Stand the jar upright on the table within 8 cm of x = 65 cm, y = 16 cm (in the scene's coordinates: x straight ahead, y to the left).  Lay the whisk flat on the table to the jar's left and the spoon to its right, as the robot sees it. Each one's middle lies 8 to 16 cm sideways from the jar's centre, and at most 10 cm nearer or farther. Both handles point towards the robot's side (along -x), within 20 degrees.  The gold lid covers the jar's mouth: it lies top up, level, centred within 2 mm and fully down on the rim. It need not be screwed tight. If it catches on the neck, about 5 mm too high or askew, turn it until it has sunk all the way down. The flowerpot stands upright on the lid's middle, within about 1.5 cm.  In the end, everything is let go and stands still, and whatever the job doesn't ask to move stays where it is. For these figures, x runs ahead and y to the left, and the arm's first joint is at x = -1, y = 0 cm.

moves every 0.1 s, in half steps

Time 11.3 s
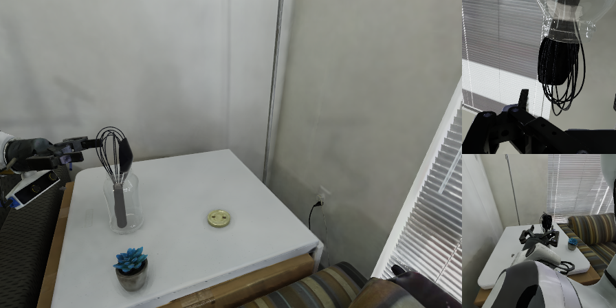C526 R424563384599487503498509600088e394489308

R500516492497508503500
R501516490497508503500
R500514492497508503500
R497510495498506501500
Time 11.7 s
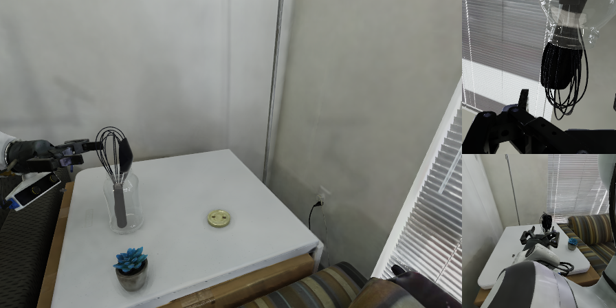C526 R424564383599488501501510599088e393490309

R499506498
R498502499
hold
hold
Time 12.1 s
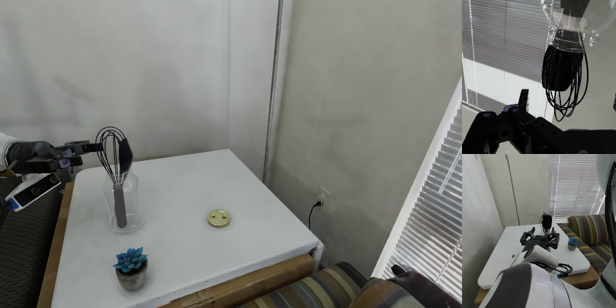C526 R424565383599488499502511599088e393491309

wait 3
R518496501
R537494502
R558490502
R574488504498498501500
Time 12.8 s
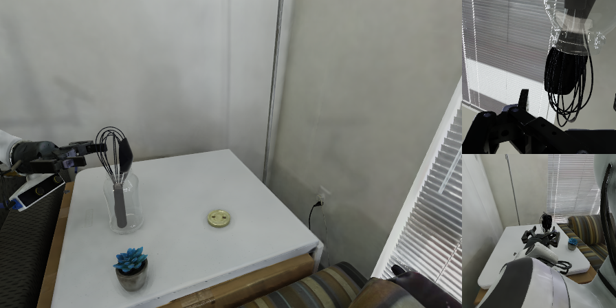C526 R428565382599488497504511599088e395491309

R573486508
R565488512498492501500
R543488517500488500500
R524490517498486499500
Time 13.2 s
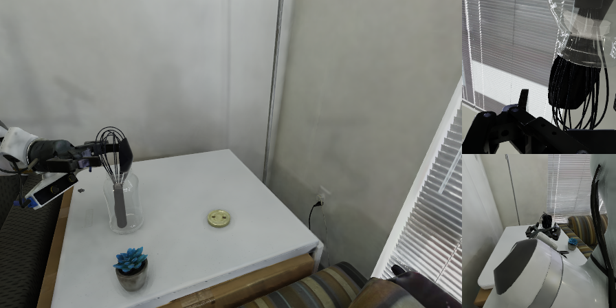C526 R436564381599489493508510599088e398490308

R512492516498486499460
R508492515498486499460
R508492515498486499460
R508492515498486499460
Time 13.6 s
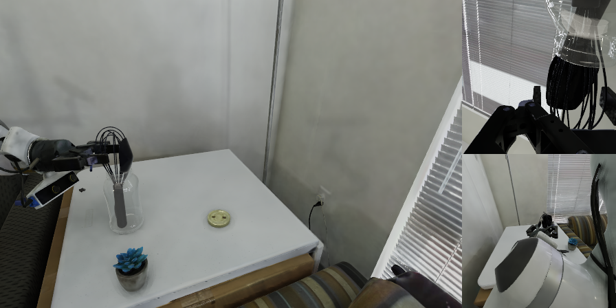C526 R436564382599489495506510599060e399490307

R509492511498488499460
R509494505498492499460
R504470499498494499460
R497448497501498498460
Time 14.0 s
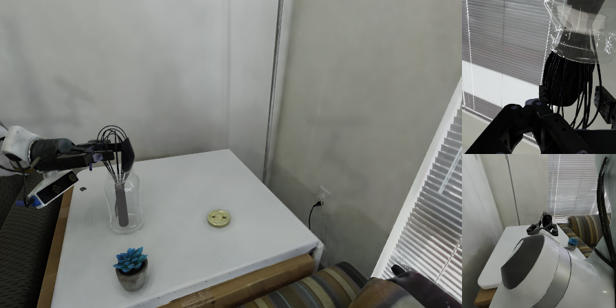C526 R437562383599488500502511599055e399486306

R494412500
R493384502e489412472
R493368504e487400465
R495362503
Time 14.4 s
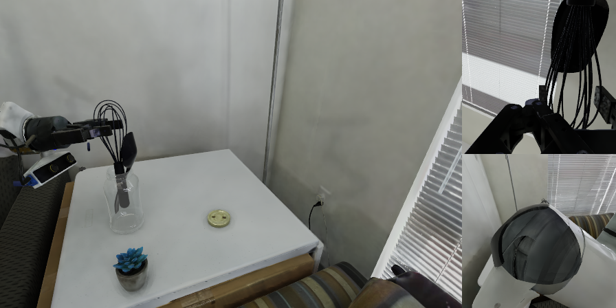C526 R437546385599486501500511599055e399476303

R497362503500502506490
R496368505500504506490
R496376507500504508490
R493384510500504508490
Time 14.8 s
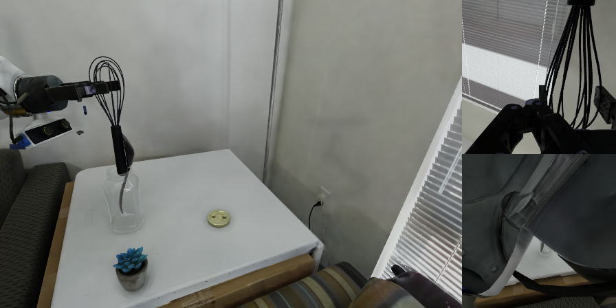C526 R438524388599485502500511599055e397463297

R488416511499504510490
R484444512499502510490e482468482
R471498521494500519490e485488494
R458538530490496526490
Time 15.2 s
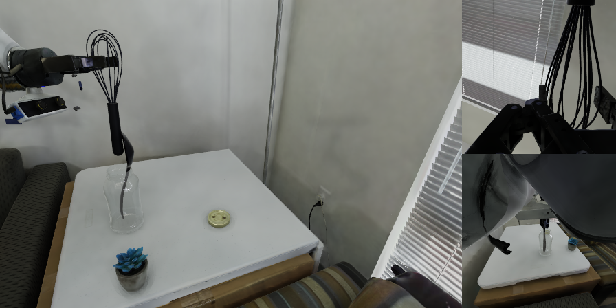C526 R437515391599489504497513599055e396457293

R443576546483490539490
R433598558478486548490
R432614564473484557490
R437624567472484563490
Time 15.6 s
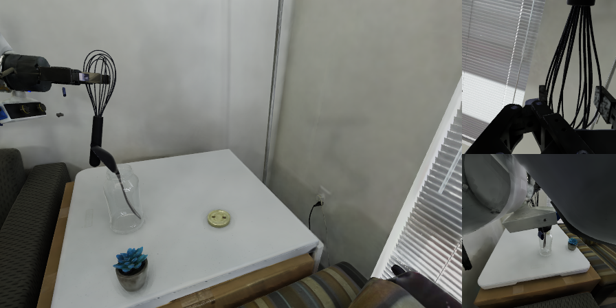C526 R428528399598509517482524595055e396457293

R452632567469482566490
R462636566468482570490e542536514
R474640563466482569490e549544516
R478640562466482569490
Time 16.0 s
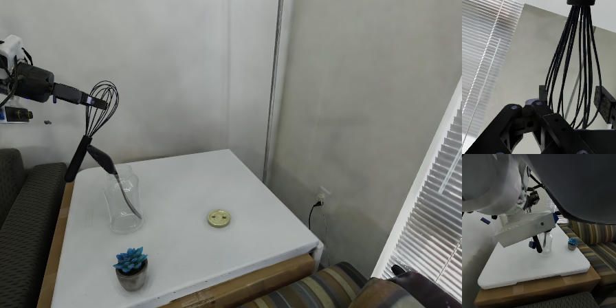C526 R423546406587541526460532586055e402459293

R480640561464480569490
R483644560464480569490
R490648557464480569490
R496652559462480568490
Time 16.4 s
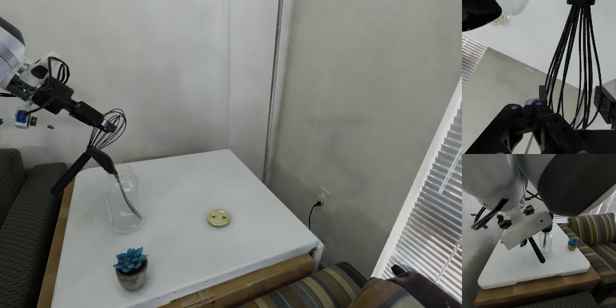C526 R421565412567569527438534570055e411466293

R500656558462480566490e555632539
R502660559463480564490e544648544
R501664561466480559490
R501668563468480553490
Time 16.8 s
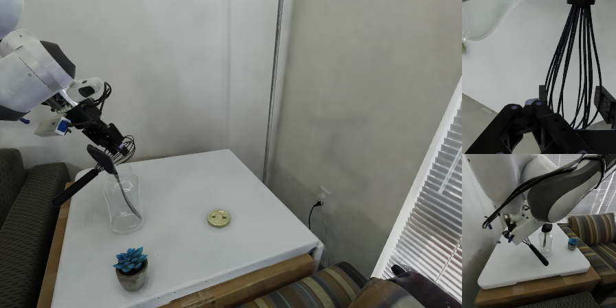C526 R423585417543588520420528553055e418480297

R494656559475486545490
R488644555479492538490
R486622542486500527490
R487606532492506521490
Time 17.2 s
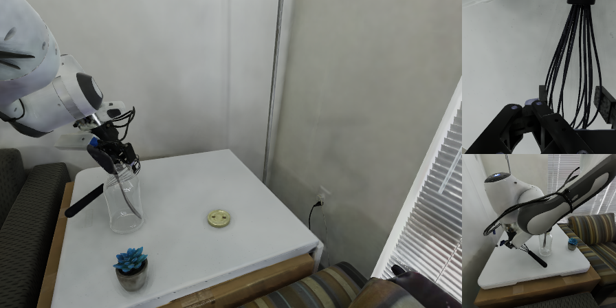C526 R422602422530594515411521541055e418497302

R493576519494510515490
R496552513496512513490e468556518
R500532508497514512490
R502522507497514510490
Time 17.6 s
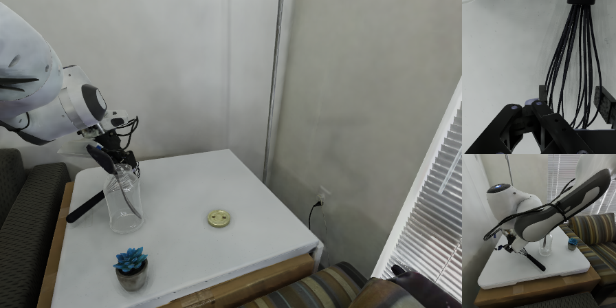C526 R421608424527595514411519541055e415503303

R505520505498512506490
R503522503498512506490
R507520504499510504490
R513510506499510502490
